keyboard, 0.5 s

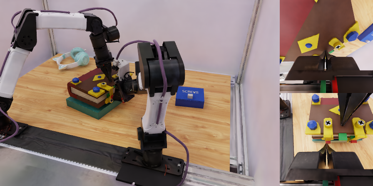R -104 532 850, -76 37 53, 57 1 82, 0. L -131 496 939, 21 98 3, 96 -21 18, 0. Camera 623, 0 52 86, 100 0 0

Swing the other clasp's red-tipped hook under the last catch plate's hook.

R> d4 r2 s3 L> d1 w2
